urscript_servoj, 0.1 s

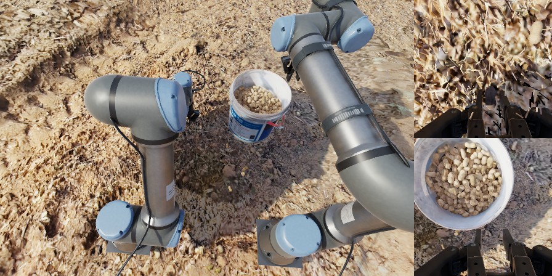R joints -74 -89 -86 -94 90 5, 505 -272 411, 1 0 -100, 18 -98 0, 30. L joints -91 -118 -114 -37 90 -11, 538 137 19, 1 0 -100, 15 -99 0, 24. Camera -125 2 1017, 50 2 -86, 7 -100 2
servoj([-1.2932, -1.5609, -1.5037, -1.6382, 1.5763, 0.0867]) # right
rq_move(168) # right
servoj([-1.5939, -2.0669, -1.9941, -0.6430, 1.5770, -0.1845]) # left
rq_move(186) # left

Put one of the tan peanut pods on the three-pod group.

rq_move(223) # left
